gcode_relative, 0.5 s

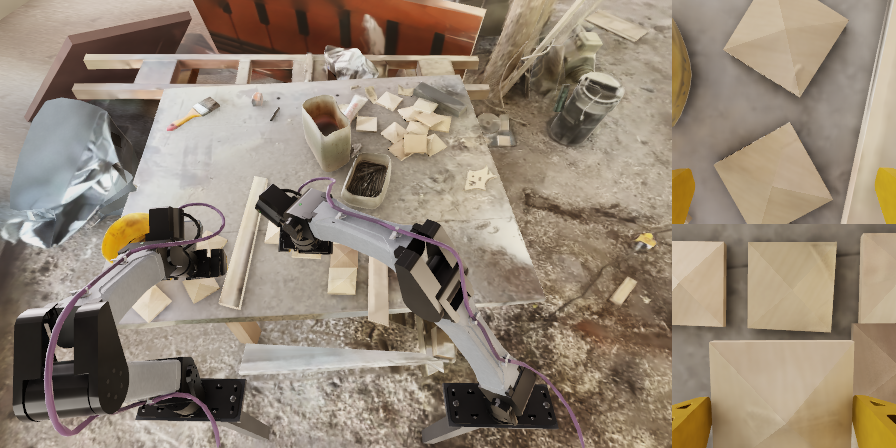R 336 90 79, 36 5 -93, -1 -100 -6, 67. L 280 346 66, 41 6 -91, 13 -99 -1, 90. Camera -121 -6 843, 56 3 -83, 2 -100 -2

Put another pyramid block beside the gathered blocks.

T1 G91 G1 X-3.8 Y0.8 Z-49.0 A-2.0 B1.3 C0.2 S54.8
T2 G91 G1 X-0.8 Y-0.5 Z-3.1 A-0.3 B0.3 C0.2 S90.7
